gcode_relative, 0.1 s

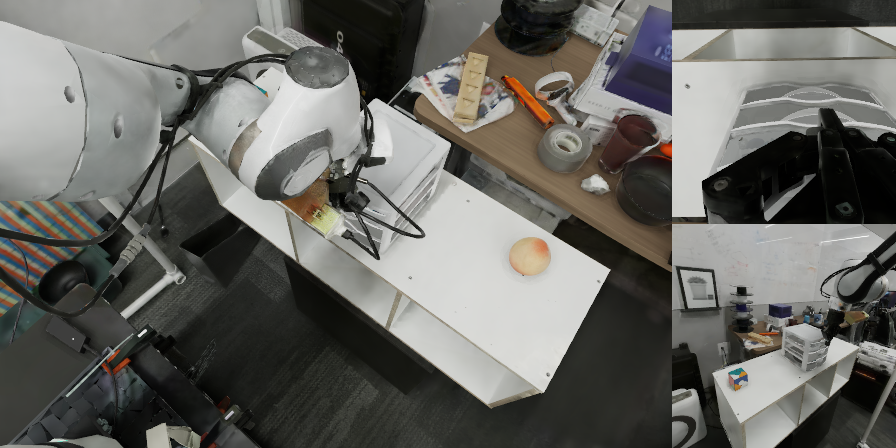R 587 -5 154, 8 0 -100, -2 100 0, 1. Camera 295 -266 848, 34 31 -89, 66 -75 -1

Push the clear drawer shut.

G91 G1 X0.0 Y0.4 Z0.6 A0.0 B0.0 C0.0 S0.4
